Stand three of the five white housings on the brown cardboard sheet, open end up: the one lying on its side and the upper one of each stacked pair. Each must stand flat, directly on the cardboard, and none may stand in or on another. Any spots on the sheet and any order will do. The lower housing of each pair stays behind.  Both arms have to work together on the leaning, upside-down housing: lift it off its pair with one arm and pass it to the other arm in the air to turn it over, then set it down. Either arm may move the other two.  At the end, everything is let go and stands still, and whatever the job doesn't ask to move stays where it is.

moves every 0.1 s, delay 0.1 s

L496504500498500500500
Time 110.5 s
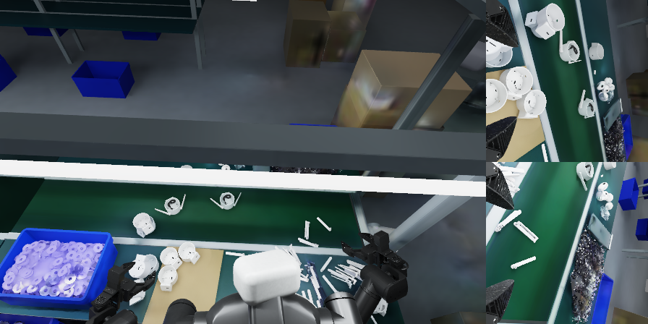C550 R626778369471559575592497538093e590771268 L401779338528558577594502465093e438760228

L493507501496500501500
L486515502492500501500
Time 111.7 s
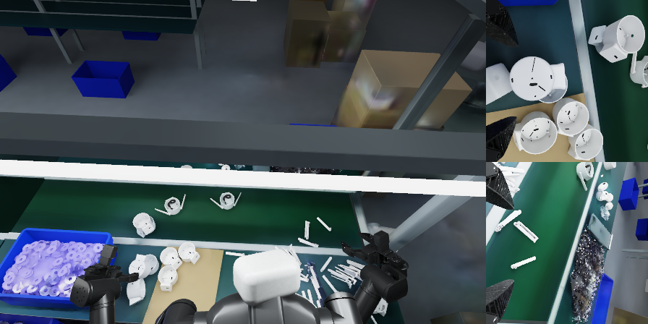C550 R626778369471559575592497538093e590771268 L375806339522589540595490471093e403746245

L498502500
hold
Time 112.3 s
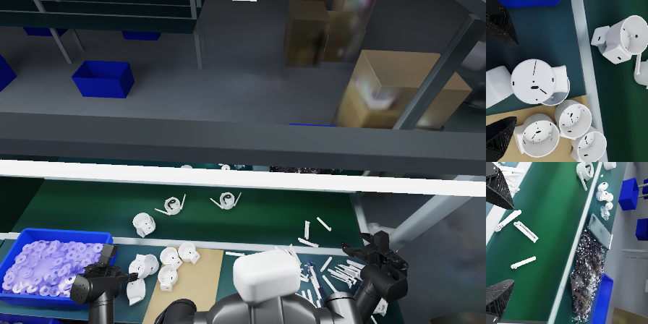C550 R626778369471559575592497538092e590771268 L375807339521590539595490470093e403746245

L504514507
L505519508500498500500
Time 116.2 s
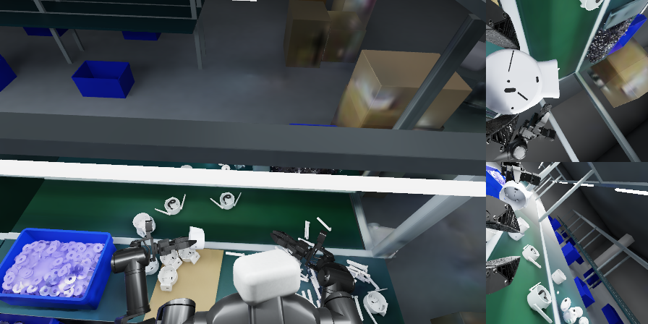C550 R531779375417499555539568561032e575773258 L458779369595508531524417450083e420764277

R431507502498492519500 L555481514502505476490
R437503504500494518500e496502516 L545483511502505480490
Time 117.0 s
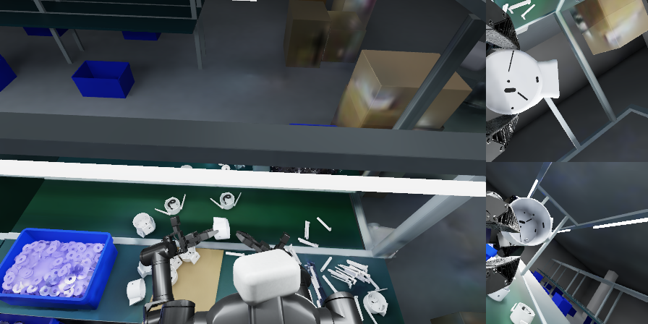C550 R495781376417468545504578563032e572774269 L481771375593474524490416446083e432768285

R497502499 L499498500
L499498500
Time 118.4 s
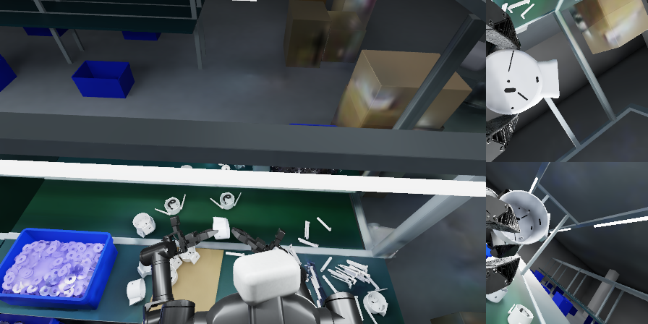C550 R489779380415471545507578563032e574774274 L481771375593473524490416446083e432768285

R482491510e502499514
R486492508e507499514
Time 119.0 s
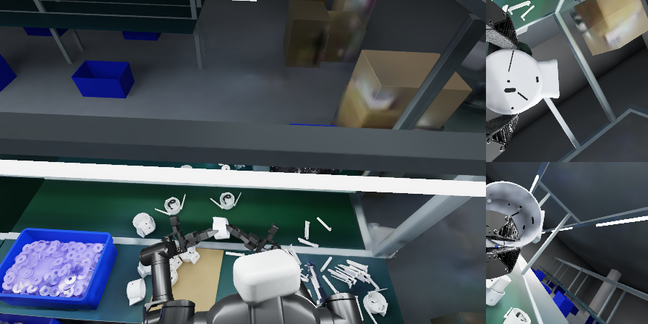C550 R482776383415472545507578562007e575773280 L480771375593474525491417446083e432768285

R500500501500500500494 L502500499
R500500501500500500494 L502500499
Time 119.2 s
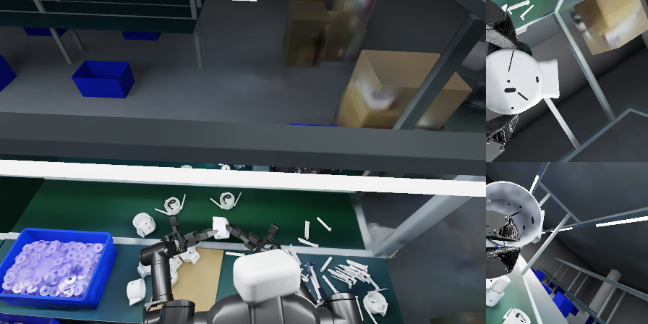C550 R482776383415472544507578563007e576773280 L480771375593474524491417446083e432768285

L502500499
L502500499
L502500499
L502500499
L502500499
L502500499
L501500499500501500514
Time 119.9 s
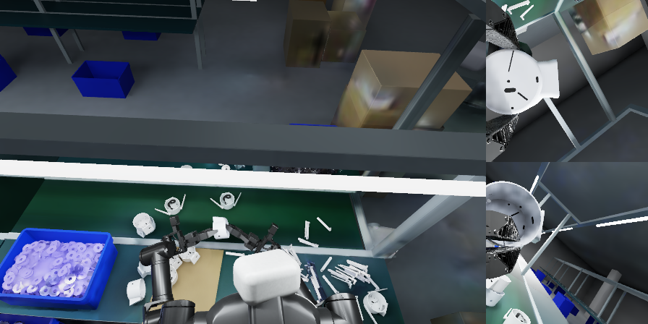C550 R482776383415472544507578563007e576773280 L480771375593474525491417446083e432768285

L500500498500501500510
L494502497500500500508
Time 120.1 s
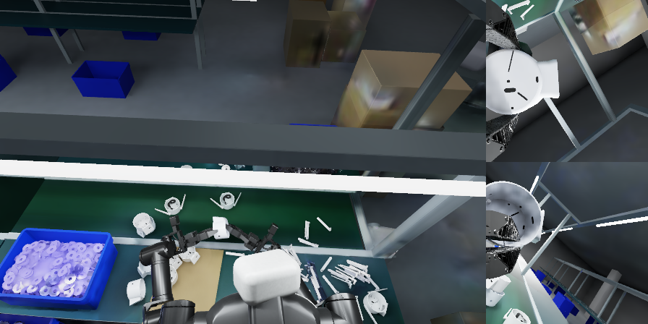C550 R482776383415472544507578563007e576773280 L480770375593473524490417446086e432768285

Re515498508 L486506498
R499501499501500499494e519497510 L473510500498497505500e480493494
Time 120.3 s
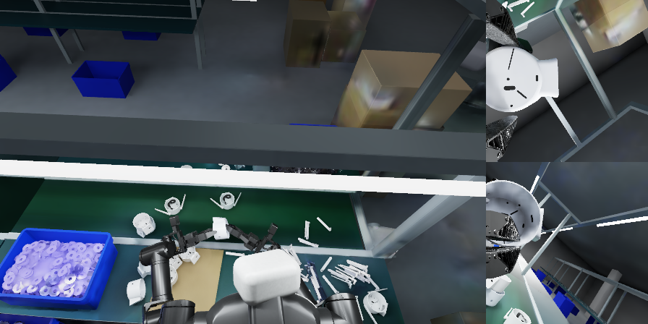C550 R483776384415472545507578562006e578773282 L478770374593472523489417445092e430767285

R495505493502497497494 L464513502497494508500e476491491
R492507488504495494494 L450516504496491513500
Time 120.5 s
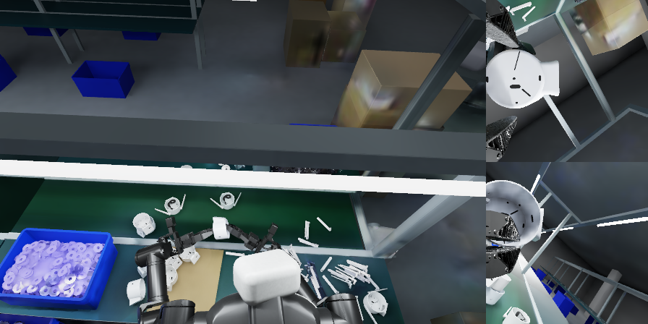C550 R482777383414473543508577564006e581772283 L472772374594477527495416447092e426766283

R489510483506493491494 L442518506495488517500
R484514474509489487494 L432517511495485522500
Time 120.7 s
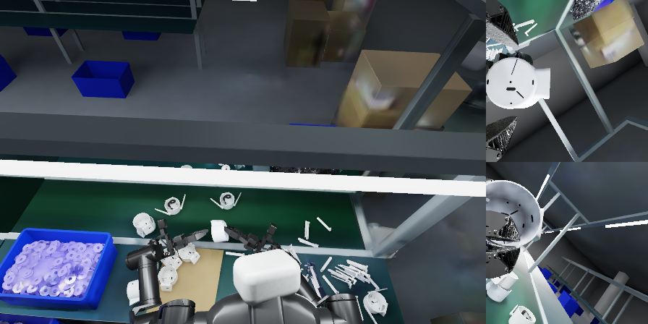C550 R480779380411477539510574566006e582772284 L464775375593485532504414449092e422764281

R479517468512486484494e522492519 L428517513494483525500
R476521462515483481494e522490524 L424516515493481527500
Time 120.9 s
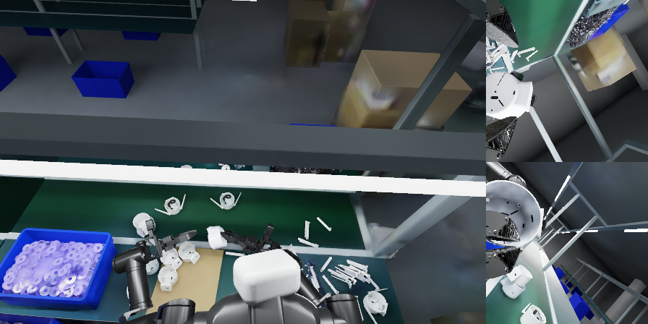C550 R477783374406484530511568573006e585771287 L450779376590502543523414455092e417762278

R472525457516481478494 L424515515493480528500
R470525454516480477494 L424516516493480528500
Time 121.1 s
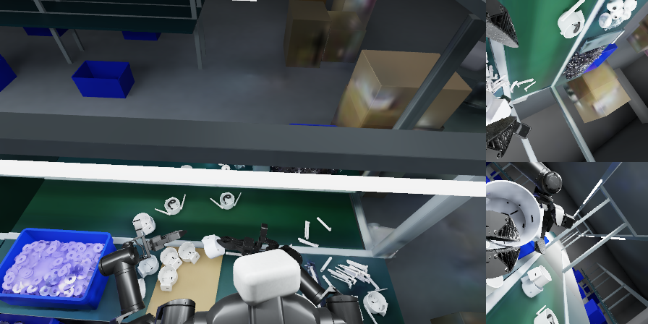C550 R470791364401501513511554583006e589768293 L431784380578527556550420468092e413759277

R471524454517480477494 L424516516493480527500
R471524453517480477494 L426517517494481527460
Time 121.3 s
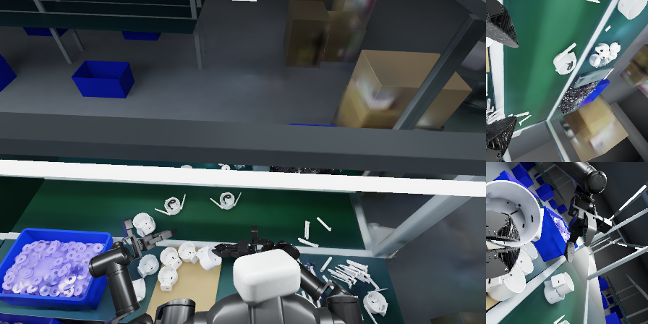C550 R466796357401514503508545589006e590767296 L420787382567541562565427478092e412758277

R471524452517479477494 L427518518494481527460
R470523452516479478494 L429521518493481527460
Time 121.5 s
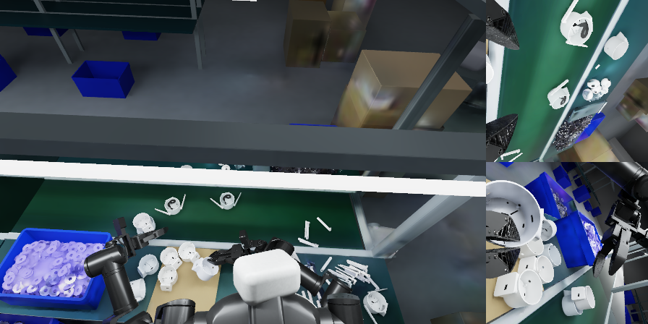C550 R460804346408537489500529596006e588764304 L401793385543559568583445496070e411758279

R469523452516479478494 L431523519493481527462e503499514
R472526455515481481494 L439523517494483524477e505500515
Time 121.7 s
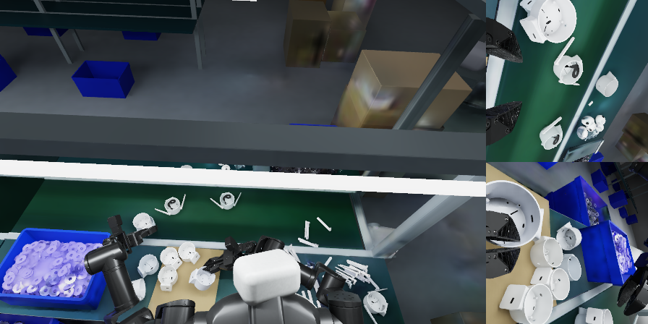C550 R456808339415549484494521598006e584762309 L389796388525568569591458508050e411757281

R475527459513483483494e461491520 L443523515494484522487
R483531466509486486494 L454520513495487518495
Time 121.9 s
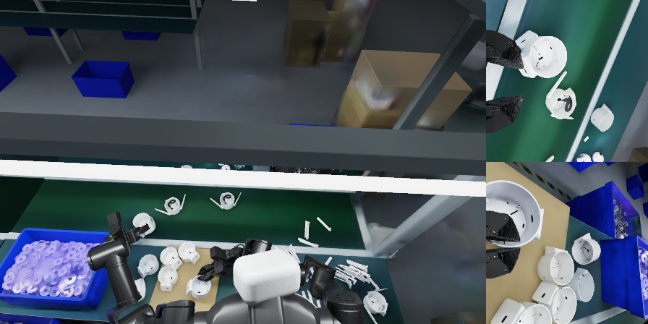C550 R450816330427566480482509598006e575760314 L372802391499575566595480524034e413758285

R485529471507488490494 L466516511496490513500
R494529482504493492494 L474511506497493509500
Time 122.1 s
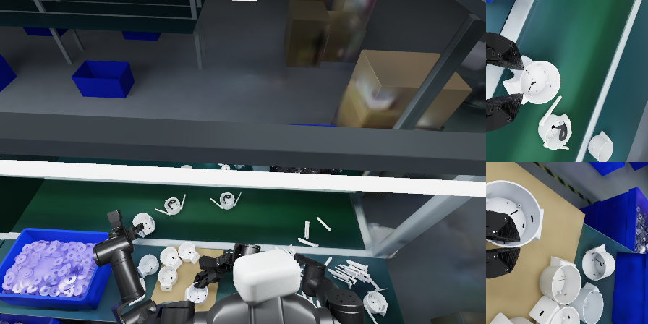C550 R447819326432571479476506597006e570759316 L367805393490576564595488530033e414758288

R497524486502496496494 L483507505498495506500
R500519492 L490504502498497504500
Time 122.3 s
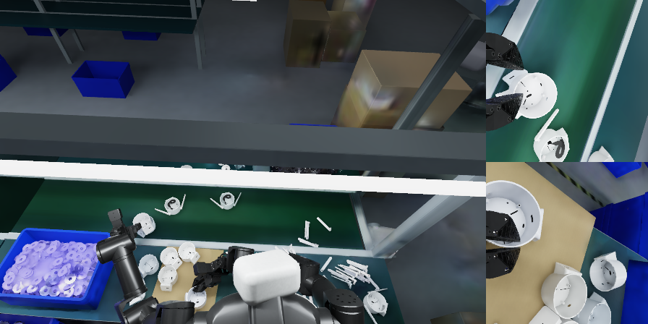C550 R446824323437574479472504596006e566758316 L363806394483576563594493534032e415758290

R501514493 L497502500
R501508493 L496500499
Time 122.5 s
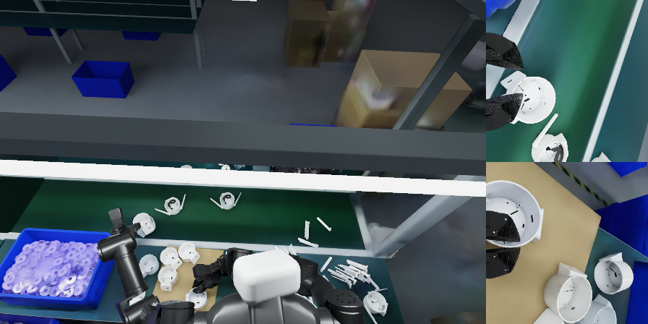C550 R446828323437575479472503596006e565759316 L362807395481577562594495535032e416757291

R500504494 L495500498
R500502494 L495500498
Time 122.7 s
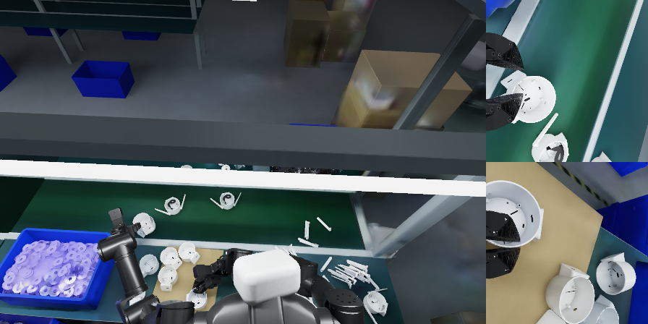C550 R446828323438575479472503596006e565759316 L362807395481577562594495535032e416757291

R500502494 L495500498
R500502494 L497500499
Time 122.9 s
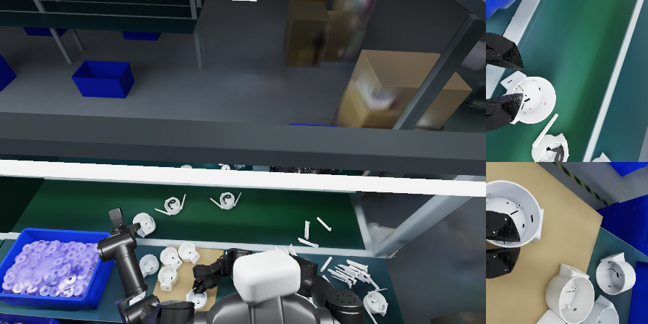C550 R446828323438575479472503596006e565759316 L361807395481577561594495535032e416757291

R500502494 L498500499
R501502496
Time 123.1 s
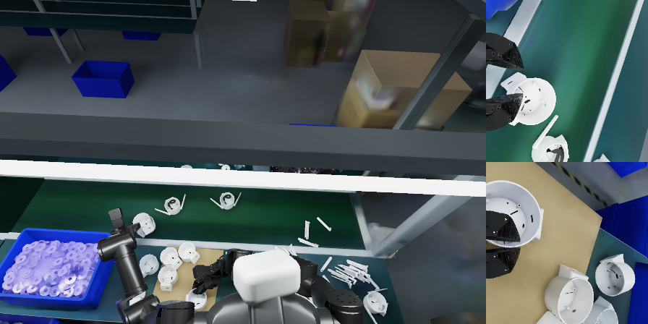C550 R445828322437575479471504596006e565759316 L361807395480577561593496535032e416757291

R502501498
hold
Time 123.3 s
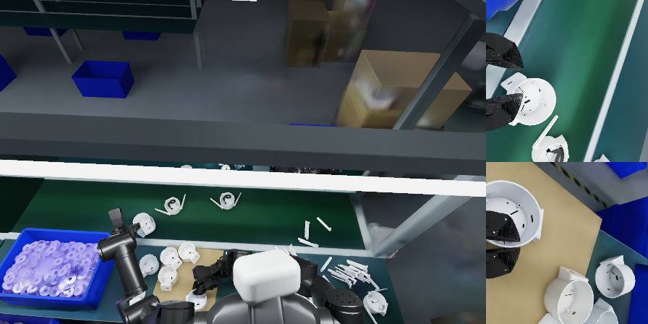C550 R446829322437575478471504596006e565759315 L361807395480577561593496535032e416757291

hold
hold
